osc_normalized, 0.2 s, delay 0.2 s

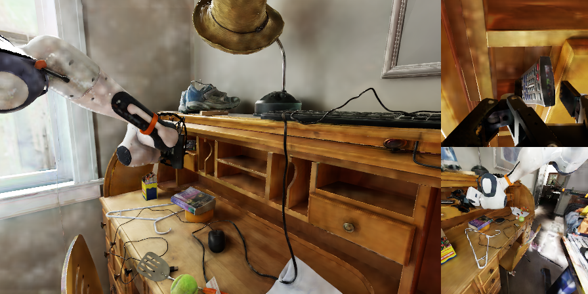R 895 63 264, 98 20 -8, -8 -1 -100, 42. Camera 222 -675 459, 77 61 -19, 62 -78 2

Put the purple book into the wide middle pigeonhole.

[-0.014, -0.003, 0.005, 0.000, 0.000, 0.000, 0.01]
